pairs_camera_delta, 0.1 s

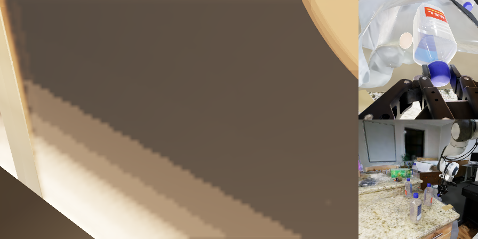R 18 -124 1520, -35 88 32, 65 47 -60, 31. Camera 739, 0 -83 -55

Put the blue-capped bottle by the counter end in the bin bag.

position x=-14 y=+53 z=+55 rotation rx=+0.1 ry=-0.5 rz=+0.2 grip=-30
